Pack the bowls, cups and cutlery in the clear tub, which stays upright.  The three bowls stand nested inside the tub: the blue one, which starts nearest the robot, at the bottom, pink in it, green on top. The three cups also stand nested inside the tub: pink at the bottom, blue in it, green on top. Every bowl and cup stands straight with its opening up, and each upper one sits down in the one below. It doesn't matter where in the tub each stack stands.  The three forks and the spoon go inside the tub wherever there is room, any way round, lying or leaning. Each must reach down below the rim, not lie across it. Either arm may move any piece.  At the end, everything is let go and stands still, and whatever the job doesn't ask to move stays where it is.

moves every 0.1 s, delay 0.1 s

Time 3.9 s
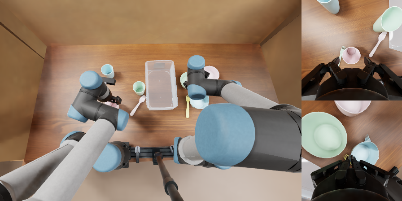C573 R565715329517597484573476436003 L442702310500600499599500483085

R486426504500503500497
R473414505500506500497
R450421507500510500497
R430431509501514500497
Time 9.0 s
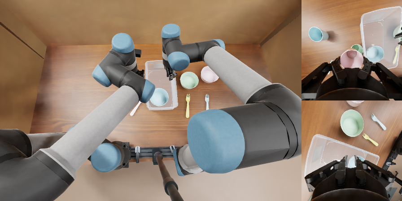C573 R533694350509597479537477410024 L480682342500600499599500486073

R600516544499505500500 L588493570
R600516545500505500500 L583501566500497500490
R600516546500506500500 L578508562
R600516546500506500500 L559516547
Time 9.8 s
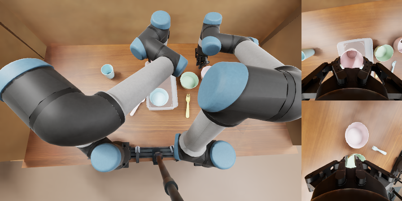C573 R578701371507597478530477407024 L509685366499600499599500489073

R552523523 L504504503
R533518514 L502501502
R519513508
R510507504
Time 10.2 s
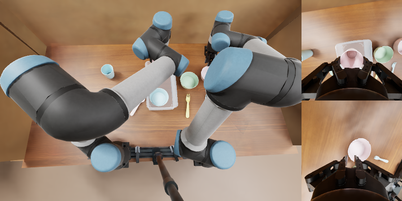C573 R592706378506597477527477407024 L511687367499600499599500489073

R505504502 L499498499
R503502501 L499499499
L499499499
L499499499
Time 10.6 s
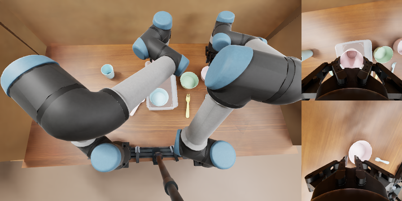C573 R593708378506597477527476407024 L511687367500600499599500489073

L499499499
hold
hold
hold
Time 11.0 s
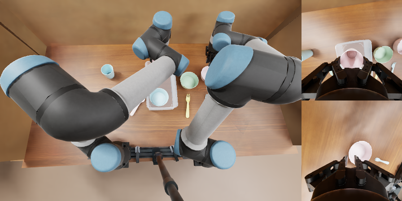C573 R594708379506597477527476407024 L511686367500600499599500489073

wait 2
R500507500 L500509501
R500514500 L500516502
R500522500 L501537502
R500529499 L501556502
R499530498 L500565501
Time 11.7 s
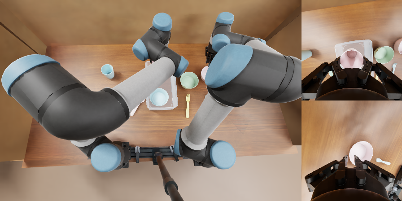C573 R594710379506597477527477407024 L511690367500600500599500489073

R499528498 L500568501
R499521498 L499558500
R499515498 L499547500
R499508497500500500476 L499532500
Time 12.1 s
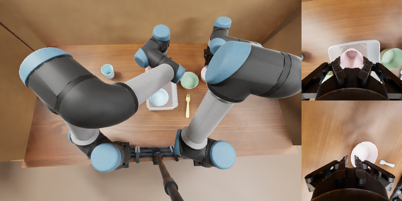C573 R594716379506597477527477406024 L511704367500600500599500489073

R499504497500500500476 L499521500
R499502497500500500476 L499512500500500500514
R499500497 L499506500500500500512
R499492498500500500488 L500503500500500500512
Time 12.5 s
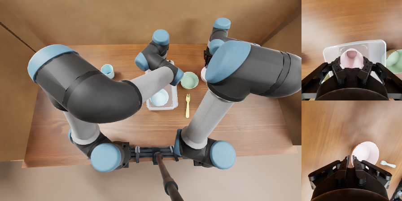C573 R594717379506597478527477406008 L511710367500600500599500489073

R499484498 L500501501500500500512
R495462495 L499492501500500500508
R490442494 L498484501
R473429486 L486465501
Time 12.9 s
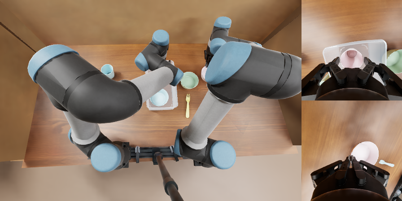C573 R594714379506597478527477406003 L511710367500600500599500489085

R457422478 L475448502
R436433468 L448449502
R420446460 L425456502500502500500
R408462454 L405473502
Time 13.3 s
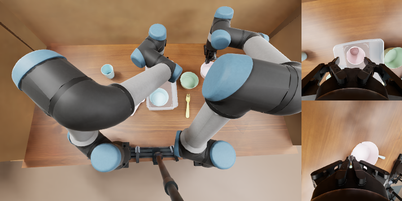C573 R585697374506597478527477406003 L505700367500600499599500489085

R402474449 L391489501500503500500
R398482447499501500497 L384501501
R397487445 L381509500500503500500
R396489444 L379512500
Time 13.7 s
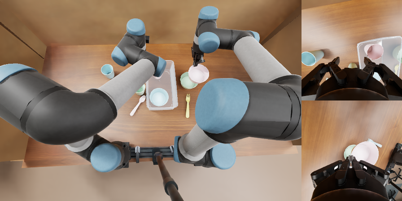C573 R562689364506597478526477406003 L480696367500600499599500487085

R396490444 L379514500500503500500
R396491444 L382514500
R396492444 L386514499501503500500
R402500446 L406512499
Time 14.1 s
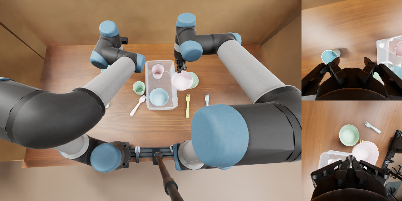C573 R537687351506597478526477406003 L452698367500600499599500484085

R407507448 L425511499
R429515459 L451508499
R448521469 L470506499
R468518480 L484504500
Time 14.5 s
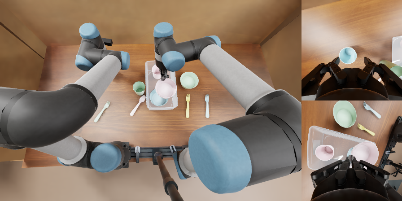C573 R514688339506597477526477406003 L432701367500600500598500483085

R482514488 L492503501
R491509492 L495503501
R496506495 L497502501
R498504496 L499501501
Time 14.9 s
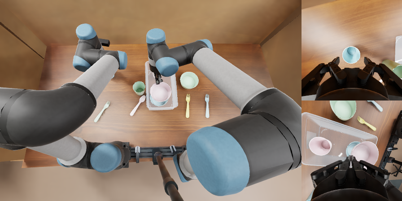C573 R510691337506597477526477406003 L429701367500600500598500483085

R499503497
R500501498
L501499501
hold
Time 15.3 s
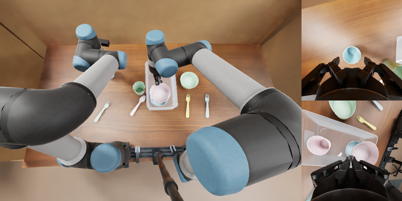C573 R509692336506597477526476406003 L429702367500600500598500483085

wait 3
R501505502
R501511504
R501525505 L501507500
R501539504 L500515501
R500546503 L500525501
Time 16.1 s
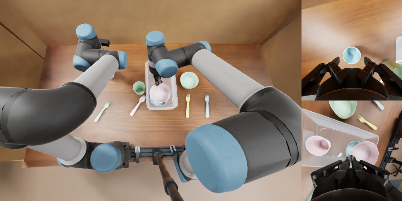C573 R509695337506597477526476406003 L429702367500600500598500483085

R500550502 L500533500
R500545501 L500533499
R501539501 L499531498
R501532500 L499523498
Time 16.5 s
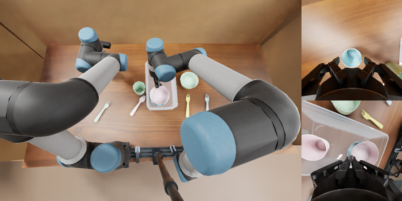C573 R509705337506597477526476406003 L429708368500600501598500483085

R501527500 L499516498
R501519500 L499509498499500500460
R501513500 L499505497499500500460
R501507501500501500521 L499502497499500500460
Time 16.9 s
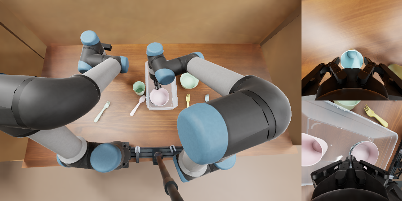C573 R509712337506597477526476406003 L429712368500600500598500483084

R500503501500501500521 L499499498499500500460
R500501501500501500521 L501491498499500500460
R500499501500501500521 L502483498499500500460
R500492501500501500511 L514466499500500500460
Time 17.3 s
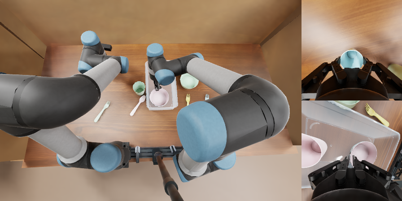C573 R509713337506597477525476406018 L429712368500600500598500483073

R500484501 L527450500
R503464503 L551442500501499500490
R506446506 L570439500
R523443516 L587444500501498500490
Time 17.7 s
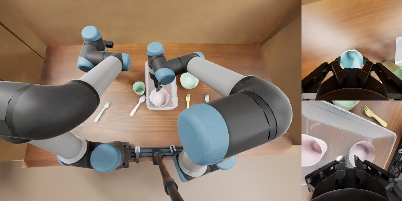C573 R510709337506597476525476406024 L435704367500600499599500483073

R538445525501499500500 L598449500501497500490
R559460537 L604453500501497500490
R574474547 L608456499501497500490
R585486553 L609457499
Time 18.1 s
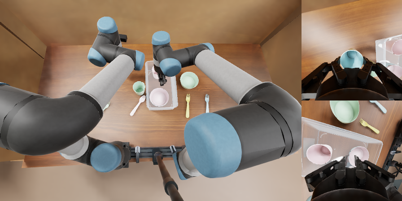C573 R518697342506597476525476406024 L458692367499600499599500485073

R592493557 L610458499500497499490
R594500558 L610461499
R595505558501499500500 L611464499500497499490
R582521550 L602481498
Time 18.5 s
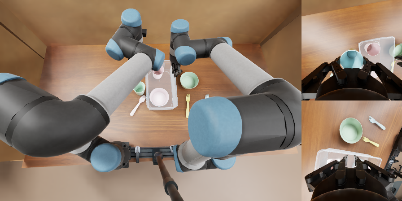C573 R538695355506597477526476406024 L484683368500600499599500487073

R569535543 L592498498501498500490
R548540530 L568512498
R531540520 L546521498
R518529512 L527517499
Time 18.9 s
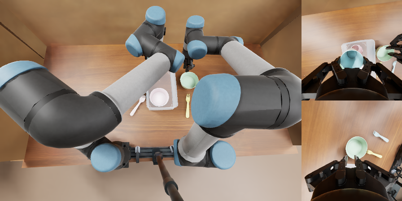C573 R555702365506597477527476407024 L506682367500600499599500489073

R509519506 L514511500
R505511503 L507506500
R503506502 L503502500
R501503501
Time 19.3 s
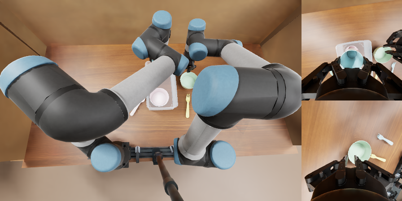C573 R559707367506597478527477406024 L511686367500600500599500489073

hold
hold
hold
hold
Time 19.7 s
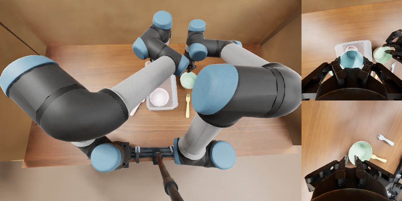C573 R559708367506597478526477406024 L511686367500600500599500489073

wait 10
L500509500
L500518499
L500535499
L499550499
L499553499
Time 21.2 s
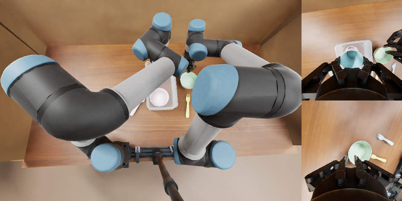C573 R559708367506597478527477406024 L511689367500600501599500489073

L499551499
L499544499
L499538498
L499527498
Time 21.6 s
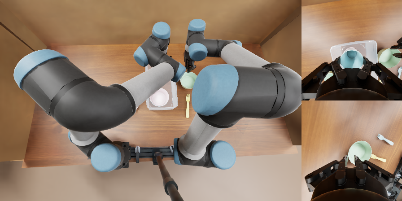C573 R559708367506597478527477406024 L511701367500600501599500489073

L499519498
L499512498499499500514
L499507499499499500512
L499504499499499500512
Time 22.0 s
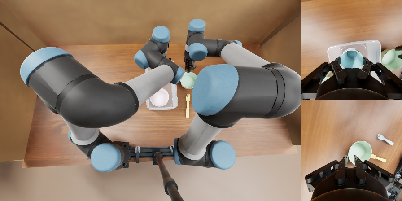C573 R559708367506597478527477406024 L511704367500600501599500489073

L499502499499500501512
L497495497499502501507
L496488496499504501500
L485481485499517500500
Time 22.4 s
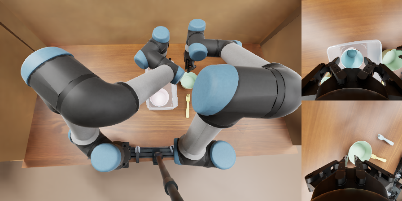C573 R559708367506597478527477406024 L511704367500600500599500489085

L474476474500531500500
L460480460500547500500
L450485449500559500500
L443490442500566500500
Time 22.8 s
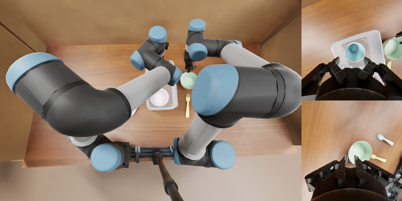C573 R559708367506597478527477406024 L504699360500600500592500462085

L439494439500571500500
L440498440500569500500
L442502442500567500500
L454508454500553500500
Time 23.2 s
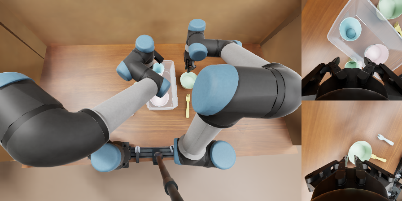C573 R559708367506597478527477406024 L490698346500600500556500417085

L465513465500540500500
L478512478500525500500
L487509487500514500500
L493505493500507500500
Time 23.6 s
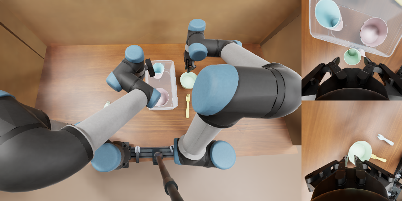C573 R559708367506597478527477406024 L482701338500600500527500404085

L496502497500504500500
L498500499
hold
hold
